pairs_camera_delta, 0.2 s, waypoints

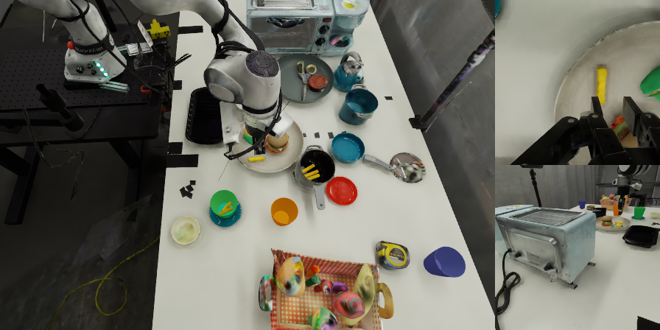R 30 -53 880, -1 45 89, -10 -89 45, 28. Camera 844, 1 -45 -89

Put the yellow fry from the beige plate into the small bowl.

position x=+1 y=+1 z=+0 rotation rx=-0.1 ry=+0.1 rz=+0.2 grip=+1
